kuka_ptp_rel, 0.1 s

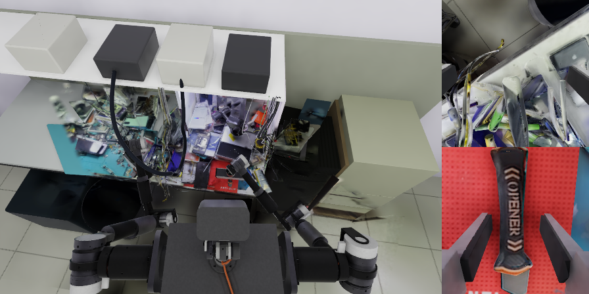R joints 134 -100 -128 -78 6 104 44, 490 -46 21, 33 -4 -94, -9 -100 1, 35. L joints -115 -108 85 -106 24 129 -125, 464 423 76, -2 0 -100, 66 75 -1, 82. Camera -85 6 1244, 53 0 -84, 1 -100 0

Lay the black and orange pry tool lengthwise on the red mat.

R: PTP_REL {A1 0.02, A2 0.18, A3 0.01, A4 -0.34, A5 0.12, A6 0.15, A7 -0.05}
R: GRIP(33.3)
